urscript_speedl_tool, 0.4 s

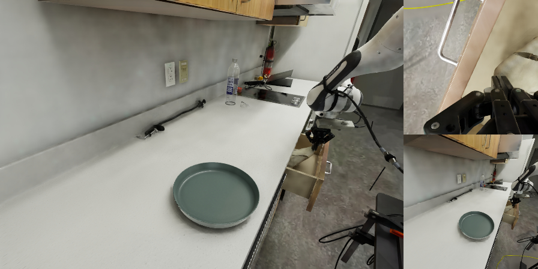R 567 491 821, 0 100 -1, -99 0 16, 7. Camera 633, 2 47 88, 100 -3 0

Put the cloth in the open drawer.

speedl(in_tool([-0.024, -0.012, 0.027, 0.01, -0.01, -0.08]), a=5)
rq_move(255)
